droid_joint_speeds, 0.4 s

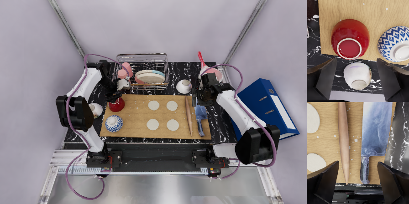R joints 11 78 63 -51 3 9, 279 -253 143, 41 2 -91, 2 -100 -1, 70. L joints -4 104 91 -75 17 76, 338 265 145, 4 -30 -95, -99 -16 1, 73. Camera -121 11 854, 51 1 -86, 0 -100 -1

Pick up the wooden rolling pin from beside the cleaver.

[0.21, -0.23, -0.21, -0.03, 0.09, 0.20, 0.21, -0.17, -0.24, -0.37, 0.14, 0.26, 0.01, 0.16]
